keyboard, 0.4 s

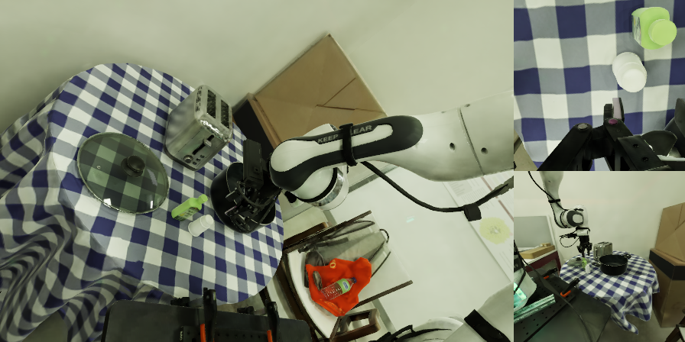R 381 456 514, -1 100 2, -7 -2 100, 48. Camera 612, 49 46 74, 68 -73 0

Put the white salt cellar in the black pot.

> f59 w1 z24
